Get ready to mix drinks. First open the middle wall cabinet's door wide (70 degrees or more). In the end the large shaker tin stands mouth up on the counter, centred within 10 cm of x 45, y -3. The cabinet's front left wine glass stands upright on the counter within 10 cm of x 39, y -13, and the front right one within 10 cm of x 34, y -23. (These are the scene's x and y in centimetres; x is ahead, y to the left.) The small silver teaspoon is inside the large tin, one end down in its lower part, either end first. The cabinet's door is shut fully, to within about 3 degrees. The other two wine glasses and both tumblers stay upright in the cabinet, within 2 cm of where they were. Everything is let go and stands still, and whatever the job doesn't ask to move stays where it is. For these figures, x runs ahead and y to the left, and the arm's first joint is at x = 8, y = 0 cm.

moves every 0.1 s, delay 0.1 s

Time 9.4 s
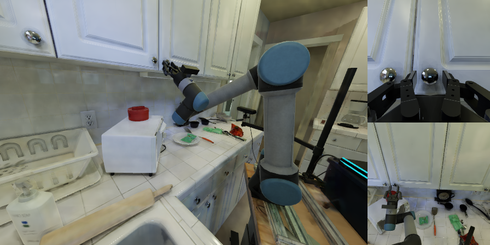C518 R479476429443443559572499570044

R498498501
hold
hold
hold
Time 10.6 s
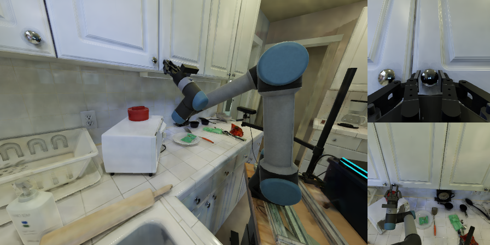C518 R479475430443443558572500570030

hold
R506500495502497502490
R511500490503495504490
R521500483506490507490
R529500476508487509490
R536500473509485510490
R540500471509483511490
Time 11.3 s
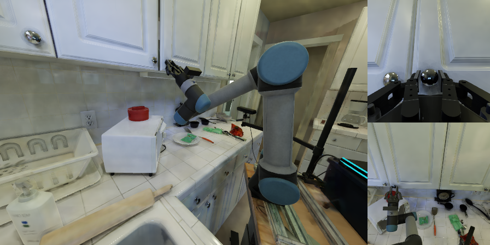C518 R483475427442438552567500575030

R543500471509483512490
R545500472509483512490
R546499473508483512490
R548499475507483511490
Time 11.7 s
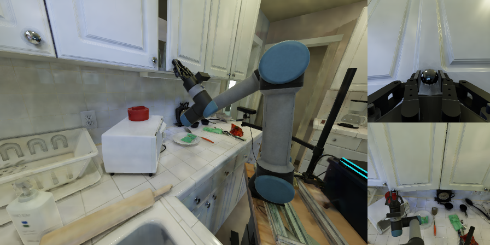C518 R492475420442429539555500583030

R549499477506482511490
R550499478506482511490
R550499480505482511490
R551499482505483510490
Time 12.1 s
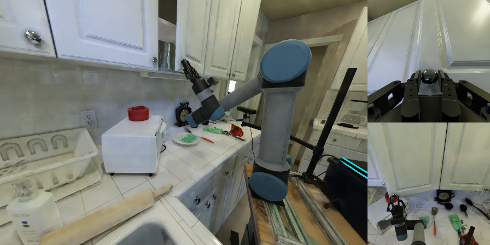C518 R503475415444422526542500591030

R551499484504483510490
R552499486503483509490
R552499488503483509490
R553499490502483509490
